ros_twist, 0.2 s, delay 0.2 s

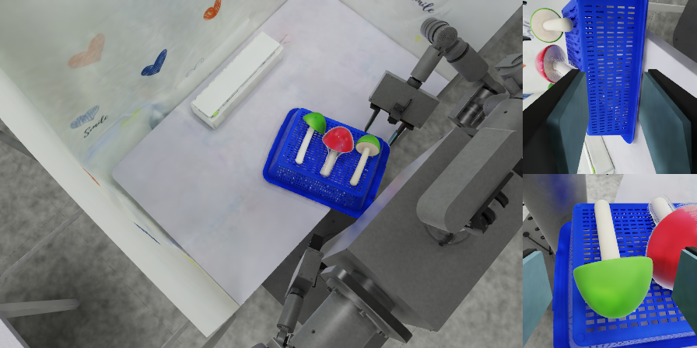R 187 -241 199, -13 73 -67, 96 26 10, 66. L 113 90 129, 31 -85 -42, -15 39 -91, 28. Camera 142 271 1234, 18 -19 -96, -72 -69 0

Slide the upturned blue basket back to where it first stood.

right_twist: {linear: {x: -0.024, y: -0.067, z: -0.169}, angular: {x: 0.31, y: 0.13, z: -0.87}}
right_gripper: {position: 0.082}
left_twist: {linear: {x: 0.000, y: 0.000, z: 0.000}, angular: {x: 0.00, y: 0.00, z: 0.00}}
left_gripper: {position: 0.028}
